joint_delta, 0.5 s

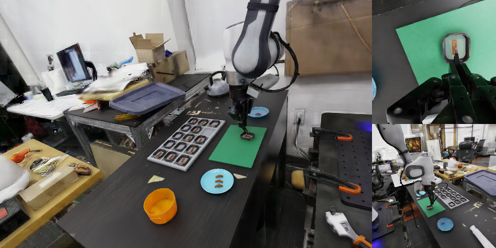R joints -14 16 1 -147 -2 165 4, 439 -97 58, 2 0 -100, 29 96 0, 10. Camera 225 530 450, 54 -70 -47, -84 -50 -22

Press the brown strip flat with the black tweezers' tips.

R466512530489492538396490
